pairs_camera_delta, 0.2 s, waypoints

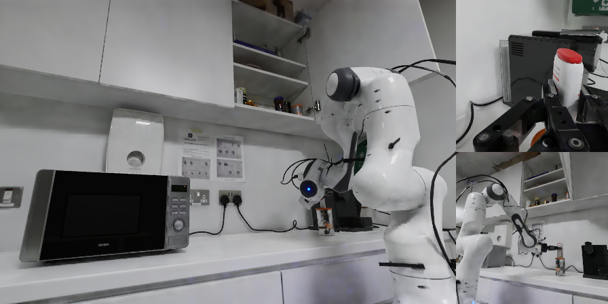R 495 221 1183, 50 21 84, 86 -15 -48, 24. Camera 131, -2 -97 25

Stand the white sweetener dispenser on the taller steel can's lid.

position x=+0 y=-1 z=-2 rotation rx=-0.1 ry=+0.0 rz=+0.2 grip=-24
